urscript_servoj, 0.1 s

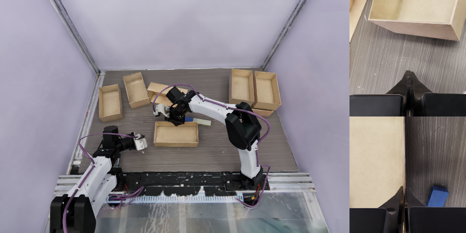R joints 44 118 92 -45 -17 -41, 292 29 56, -1 43 -90, 100 -3 -2, 3. L joints -1 47 10 -7 46 70, 220 200 57, 49 -73 -47, -83 -23 -51, 0. Camera -113 16 856, 49 2 -87, 0 -100 -3
servoj([0.7766, 2.0618, 1.6060, -0.7936, -0.3042, -0.7078]) # right
rq_move(248) # right
servoj([-0.0159, 0.8171, 0.1793, -0.1149, 0.8076, 1.2146]) # left
rq_move(255) # left

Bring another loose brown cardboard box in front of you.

servoj([0.7816, 2.0444, 1.5742, -0.7624, -0.3214, -0.7250]) # right
rq_move(255) # right
